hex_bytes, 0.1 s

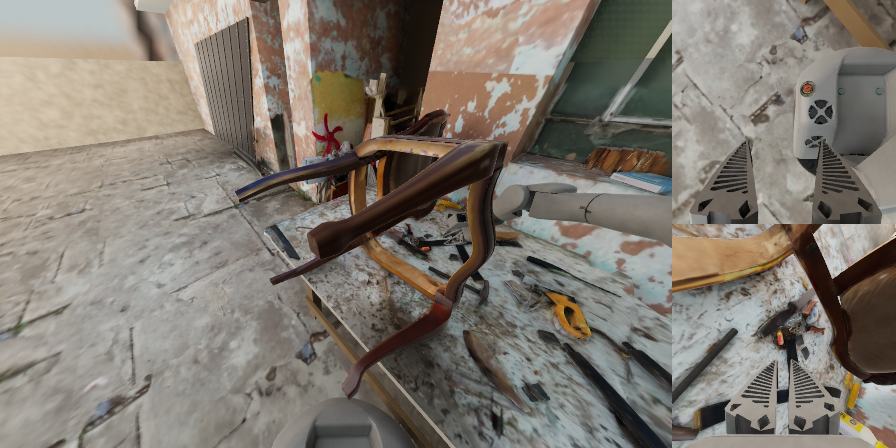R 457 548 652, -11 85 51, 3 -51 86, 21. L -305 895 -56, 0 100 9, 100 0 0, 119. Base. Camera 653, 0 58 81, 100 0 0

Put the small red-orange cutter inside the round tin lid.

done
